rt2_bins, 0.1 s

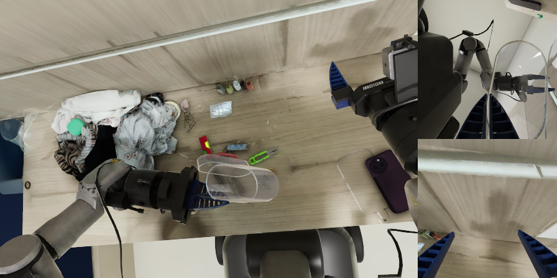R 444 -211 265, 83 14 -54, 17 -99 1, 102. L 209 91 214, -21 -97 13, 91 -24 -34, 4. Camera 270 -37 863, 11 22 -97, -11 -97 -23

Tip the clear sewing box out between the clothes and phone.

0 128 128 128 128 128 128 0 128 127 128 131 121 140 255
